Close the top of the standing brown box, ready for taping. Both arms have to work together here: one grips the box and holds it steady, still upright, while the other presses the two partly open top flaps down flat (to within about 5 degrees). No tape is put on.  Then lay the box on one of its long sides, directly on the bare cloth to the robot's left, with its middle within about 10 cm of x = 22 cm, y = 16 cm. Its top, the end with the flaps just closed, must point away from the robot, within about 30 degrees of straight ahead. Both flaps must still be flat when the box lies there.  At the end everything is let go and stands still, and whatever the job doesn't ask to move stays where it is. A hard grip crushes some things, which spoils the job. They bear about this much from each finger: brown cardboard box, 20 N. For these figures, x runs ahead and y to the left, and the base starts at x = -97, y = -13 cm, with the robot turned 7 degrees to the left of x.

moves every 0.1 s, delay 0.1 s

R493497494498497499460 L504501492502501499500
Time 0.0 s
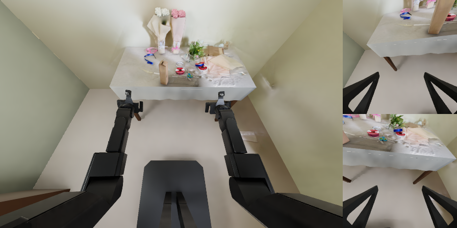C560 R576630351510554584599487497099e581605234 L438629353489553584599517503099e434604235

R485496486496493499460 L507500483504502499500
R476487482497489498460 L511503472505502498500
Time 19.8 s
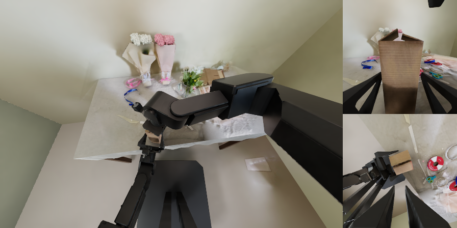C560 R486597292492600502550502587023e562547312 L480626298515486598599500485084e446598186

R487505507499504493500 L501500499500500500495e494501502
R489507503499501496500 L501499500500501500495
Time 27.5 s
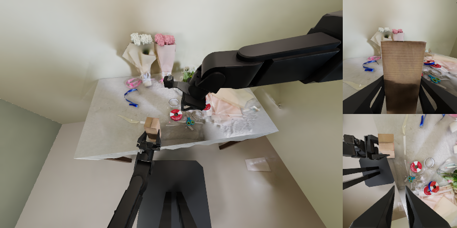C560 R514578306470595506518500598023e604511305 L479616300515502599599499485057e443596183

L490487531486498501500
L486485539487498501500
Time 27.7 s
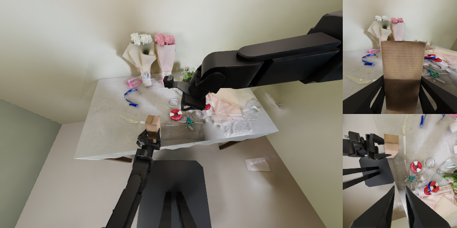C560 R514578306470595506518500598023e604511305 L479617303515516597599499485057e443598187

L483487542488497501500
L481490542488497502500
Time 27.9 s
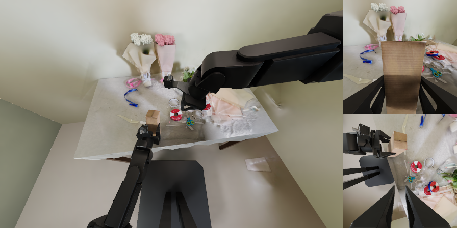C560 R514578306470595506518500598023e604511305 L478616311514528595599498485057e443600193

L485492530493497501500
L485493531493497501500
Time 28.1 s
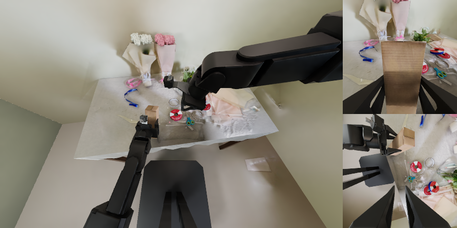C560 R514578306470595506518500598023e604511305 L476614318513534593599498486057e443603199

L484502532486498501500
L485496534492498500500
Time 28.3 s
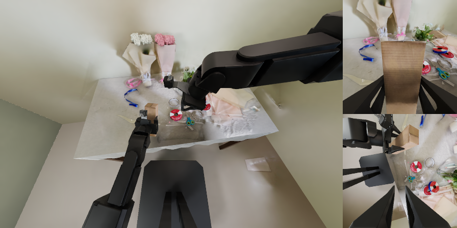C560 R514578306470595506518500598023e604511305 L475617321513547587599497487057e443605207

L484496536493497501500
L484509533486497501500
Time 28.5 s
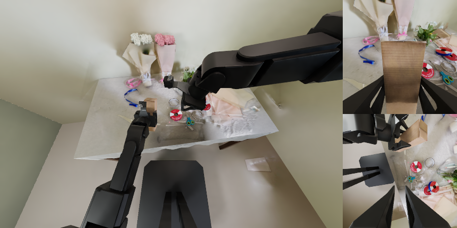C560 R514578306470595506518500598023e604511305 L473616327512552585599498487057e443606215

L485506532490497501500
L485501535491497501500
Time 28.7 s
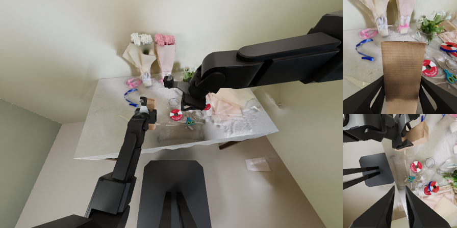C560 R514578306470595506518500598023e604511305 L471617334510558581599498489057e443607222

L485509533485498501500
L485507532489498501500
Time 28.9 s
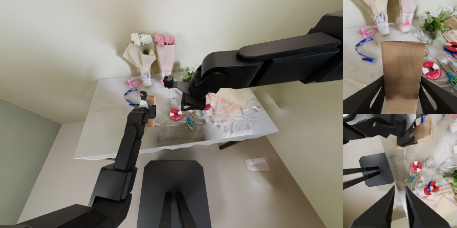C560 R514578306470595506518500598023e604511305 L471620338510568572599498489057e442607231

L483504535490497501500
L485513532485497500500
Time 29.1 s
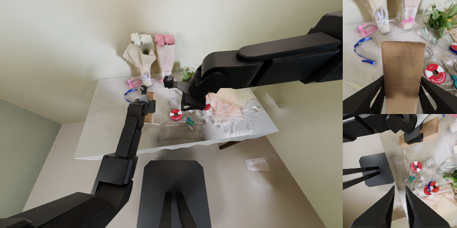C560 R514578306470595506518500598023e604511305 L469620343508573568599499489057e442606239

L487511529489498500500
L486508531489498500500
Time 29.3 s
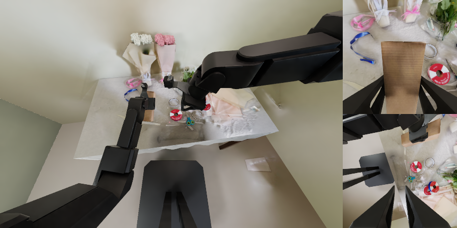C560 R514578306470595506518500598023e604511305 L467622350507578562599499490057e442604246

L485516529483497501500
L487511526488497500500
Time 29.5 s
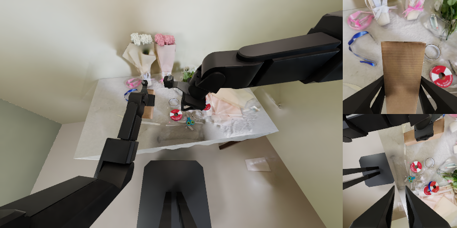C560 R514578306470595506518500598023e604511305 L466626353505586551600499491057e442602254

L489510525489497500500
L489521521483497500500
